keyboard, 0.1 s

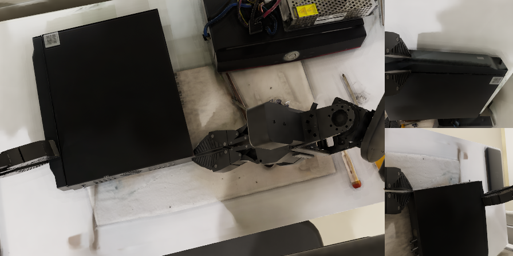R 17 746 129, -72 69 -8, -10 2 100, 3. L -228 732 131, 59 72 36, 70 -68 23, 21. Camera 783, 0 97 23, 100 0 0

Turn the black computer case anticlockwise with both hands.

R> x3 L> a5 r5 s2 j3 z16
